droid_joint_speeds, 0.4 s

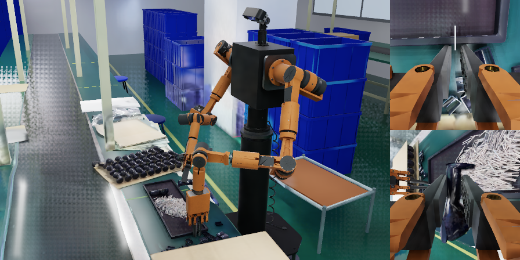R joints 129 -102 -131 -72 29 58 56, 456 191 110, 42 66 -63, -2 -69 -73, 16. L joints -115 -58 124 -88 -47 91 64, 491 452 20, -2 -14 -99, -100 1 2, 11. Camera 940 1679 915, -32 -88 -34, -94 34 0

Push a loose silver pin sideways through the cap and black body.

[0.00, 0.00, 0.00, 0.00, 0.00, 0.00, 0.00, 1.00, -0.01, 0.00, 0.02, 0.02, -0.01, -0.01, 0.00, 0.85]
